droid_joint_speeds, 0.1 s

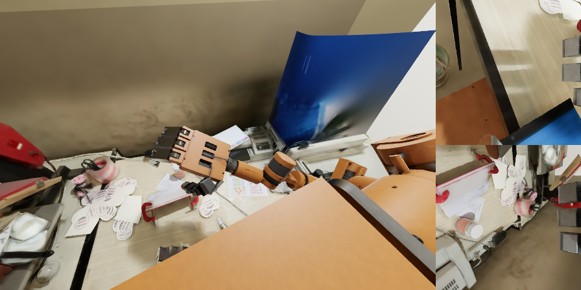R joints 119 -62 -134 -119 -21 1 50, 373 -13 328, 25 25 -94, -96 -4 -27, 88, tips -131 -41 141, -191 -138 125, -170 -170 123, -143 -195 110. L joints -53 -69 -19 96 -53 59 -91, 99 119 60, -11 31 -95, 93 38 2, 99, tips -129 43 141, -203 166 111, -165 185 118, -136 209 109. Torso joints 599. Base. Head -25 48. Camera 83 -25 783, 59 -27 -76, -42 -91 0

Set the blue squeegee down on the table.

[0.00, 0.00, 0.00, 0.00, 0.00, 0.00, 0.00, 0.24, 0.000, 0.000, 0.000, 0.000, 0.000, 0.000, 0.000, 0.000, 0.000, 0.000, 0.000, 0.000, 0.00, 0.00, 0.01, -0.12, 0.05, 0.09, -0.12, 0.19, 0.000, 0.000, 0.000, 0.000, 0.000, 0.000, 0.000, 0.000, 0.000, 0.000, 0.000, 0.000, 0.000, 0.000, 0.000, 0.00, 0.00, 0.00]
